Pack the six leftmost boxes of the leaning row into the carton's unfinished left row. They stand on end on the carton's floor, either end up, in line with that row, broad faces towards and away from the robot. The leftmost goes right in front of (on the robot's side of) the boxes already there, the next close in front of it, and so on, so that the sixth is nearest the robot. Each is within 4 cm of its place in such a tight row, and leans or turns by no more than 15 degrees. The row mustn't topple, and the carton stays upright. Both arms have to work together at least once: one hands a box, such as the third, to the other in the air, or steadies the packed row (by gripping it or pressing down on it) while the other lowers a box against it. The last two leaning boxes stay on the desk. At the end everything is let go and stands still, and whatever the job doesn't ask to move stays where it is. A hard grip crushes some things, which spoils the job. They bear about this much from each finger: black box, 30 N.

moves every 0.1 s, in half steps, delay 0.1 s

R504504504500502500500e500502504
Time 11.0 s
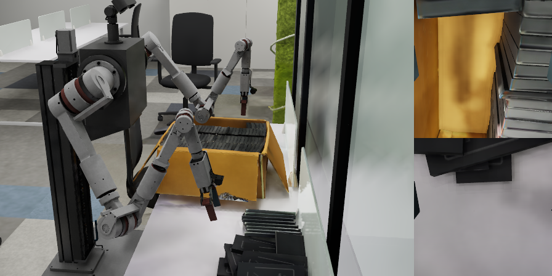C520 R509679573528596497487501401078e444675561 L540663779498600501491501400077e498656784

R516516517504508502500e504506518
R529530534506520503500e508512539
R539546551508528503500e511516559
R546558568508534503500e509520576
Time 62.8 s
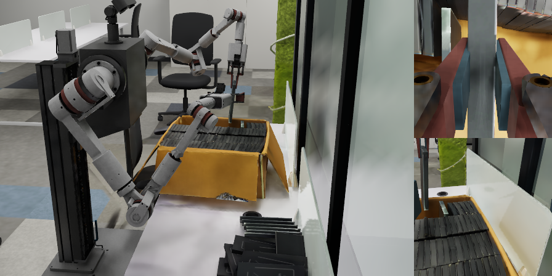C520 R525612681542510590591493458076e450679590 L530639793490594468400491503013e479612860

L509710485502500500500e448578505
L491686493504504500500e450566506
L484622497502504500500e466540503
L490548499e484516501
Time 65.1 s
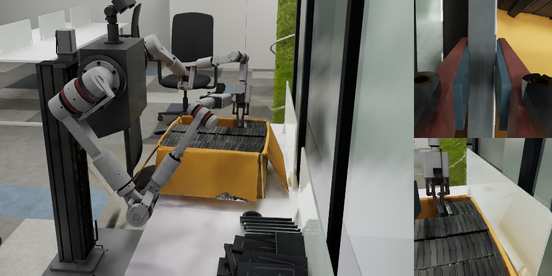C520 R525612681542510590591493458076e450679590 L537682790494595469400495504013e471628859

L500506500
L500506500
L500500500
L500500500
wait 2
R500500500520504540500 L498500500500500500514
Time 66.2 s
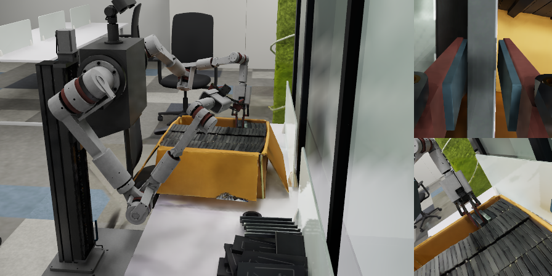C520 R525612681542510590567563461076e448680604 L536683790494595469400495504019e470629859

R500496502546512592500
R500496502546512592500
R498496502544510592500e494494541
R500496500525506550500e501498508
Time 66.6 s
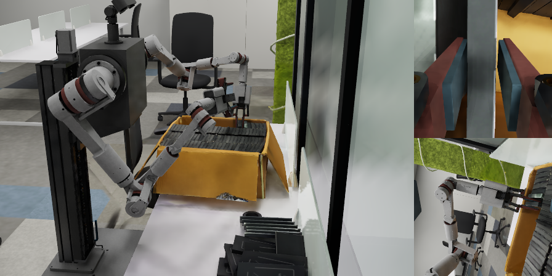C520 R525612681543510590502599488076e446679616 L536683790494595469400495504019e470629859

R500500500505502510500
hold
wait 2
R501510508496498502500e504500498
R500542524489498511500e509498491
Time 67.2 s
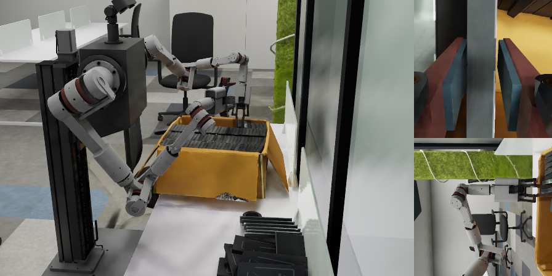C520 R525613682543511590497599489076e446679616 L536683790494595469400495504019e470629859

R502584544476498522500e513498487
R501628556463500533500e522496480
R498662550453506538500e528494473
R499692530443512541500e529494467
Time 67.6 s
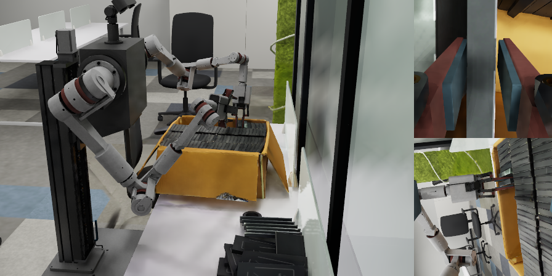C520 R525639692538542582474590466076e450678613 L536683790494595469400495504019e470629859

R502710496435522540500e535490463
R506712455429532534500e536488459
R512700415426540525500e538488456
R521674380427548515500e536486455
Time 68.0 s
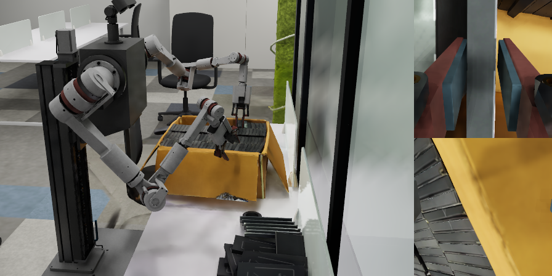C520 R527684684535585540442553439076e457676605 L536683790494595469400495504019e470629859

R527640355430550504500e534484457
R530604345435550494500e532484459
R531568349445546487500e529484461
R526538369454536484500e521486468
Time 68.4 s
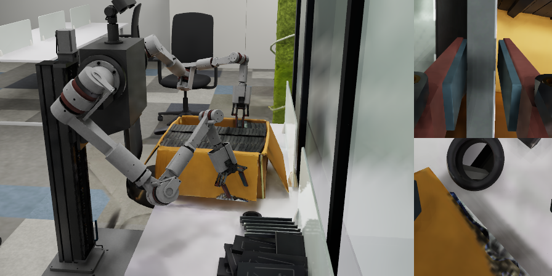C520 R532706656541591489421529445076e462673598 L536683790494595469400495504019e470629859

R521518402467526485500e516488476
R513506443481516490500e511492485
R504502478492506497500e503496494
R502500496
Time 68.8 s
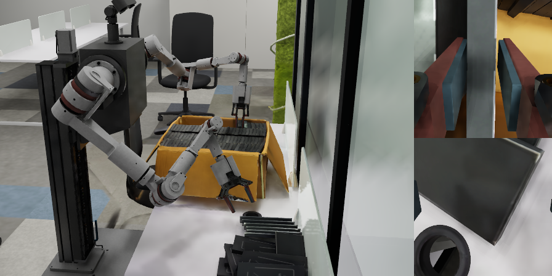C520 R535710638544582463415525454076e466671593 L536683790494595469400495504019e470629859

hold
hold
hold
R501520486e494504480
R501560462e485506445
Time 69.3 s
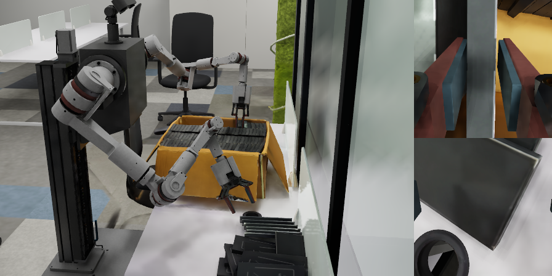C520 R536711637545581463415525454076e465671591 L536683790494595469400495504019e470629859

R500568452500498500500e484506437
R497536468e489504465
R497510490
R498500500
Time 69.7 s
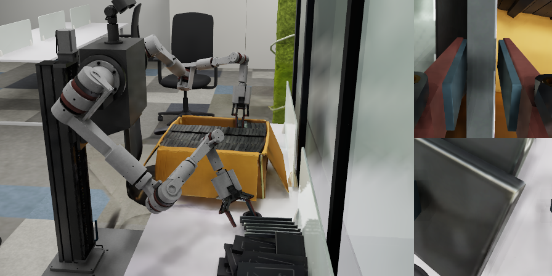C520 R536719630545581463415525453076e464672584 L536683790494595469400495504019e470629859

R500500500
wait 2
R500502500
R500504498
R500504498
R500504496e481514510
R500504496e479516512
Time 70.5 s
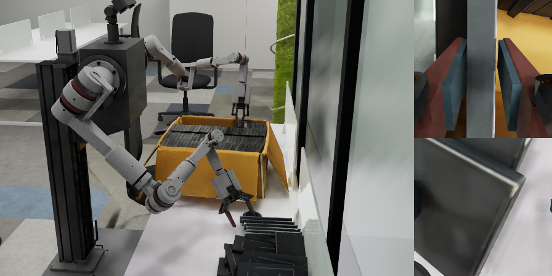C520 R536720630545581463416525453076e463673584 L536683790494595469400495504019e470629859

R496506498
R500504498
R500500500
R500500500
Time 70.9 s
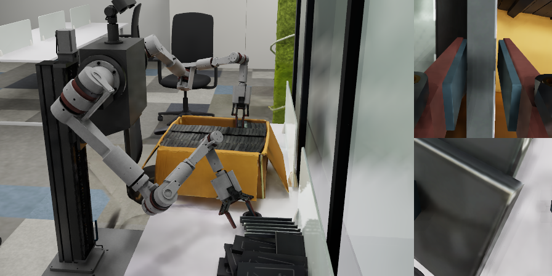C520 R536720630545581463415526453077e460674584 L536683790494595469400495504019e470629859

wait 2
R496502500
R492504499
R482504500
R474502500
R472502501e472516504
R472502501e470518507
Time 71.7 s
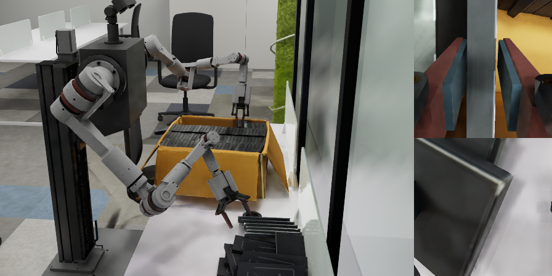C520 R532720630546581463416526453077e458676584 L536683790494595469400495504019e470629859

R466504503
R470502501
R472502501
R484488503507488491500
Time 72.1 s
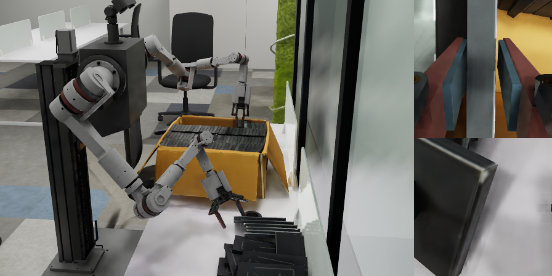C520 R526721630545581463416526453077e452678582 L536683790494595469400495504019e470629859

R497474506513474485500
R496474498515470483494
R493480493515472483494e434506412
R489484489515472483488e426502408
